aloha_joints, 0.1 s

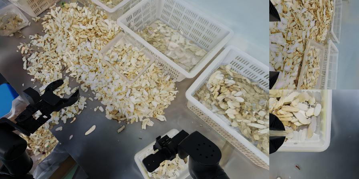R joints 50 -122 -32 -112 -9 -17 61, 354 -258 57, -14 10 -98, 57 82 0, 11. L joints 3 7 10 -157 16 77 -3, 471 227 186, 95 -14 -29, -14 -99 2, 94. Camera 312 -155 815, 36 15 -92, 38 -93 0
[0.047, 0.126, 0.170, -2.742, 0.272, 1.343, -0.058, 1.00, 0.869, -2.129, -0.557, -1.951, -0.165, -0.299, 1.057, 0.12]

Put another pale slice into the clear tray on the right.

[0.047, 0.126, 0.170, -2.742, 0.272, 1.343, -0.058, 1.00, 0.875, -2.128, -0.554, -1.952, -0.157, -0.297, 1.049, 0.24]
